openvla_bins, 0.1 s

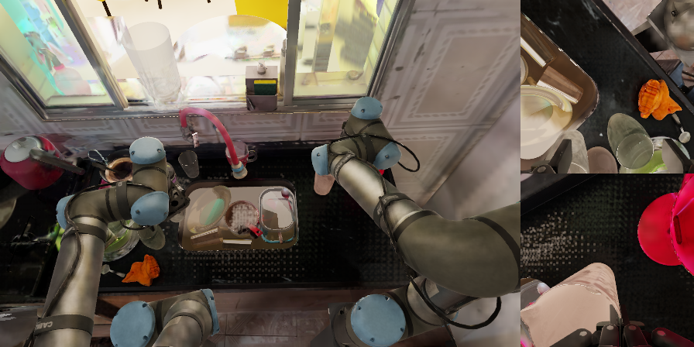R 273 -7 1097, -4 54 84, 92 35 -18, 3. L -289 141 947, -10 65 76, -69 51 -52, 88. Camera 1179, -2 -55 -84

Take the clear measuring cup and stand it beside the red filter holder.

128 128 128 128 128 128 0 128 128 128 128 128 128 255
